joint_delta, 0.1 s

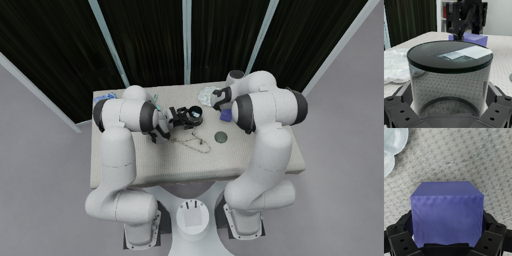R joints -2 23 1 -129 -1 151 -23, 536 -257 52, -2 0 -100, -39 -92 1, 71. L joints -11 41 -2 -123 -115 109 121, 527 -61 50, 28 -94 -20, -96 -29 1, 81. Camera -130 -4 1166, 46 -2 -89, -8 -100 -2

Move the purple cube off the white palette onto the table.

R500500501496501515500514 L502503500501500497504460
